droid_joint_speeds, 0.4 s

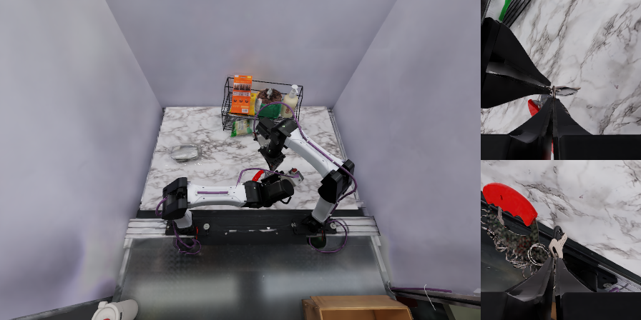R joints 41 102 102 -86 -5 8, 217 -91 194, -1 13 -99, 54 -83 -12, 3. L joints -82 95 74 -18 -45 3, 180 -94 201, 78 -45 -45, -63 -60 -49, 1. Camera -162 59 956, 49 -1 -87, -1 -100 1

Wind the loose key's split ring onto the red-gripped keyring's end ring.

[0.00, 0.00, 0.00, 0.01, 0.00, 0.00, 1.00, -0.01, 0.01, 0.00, 0.01, -0.03, -0.02, 1.00]
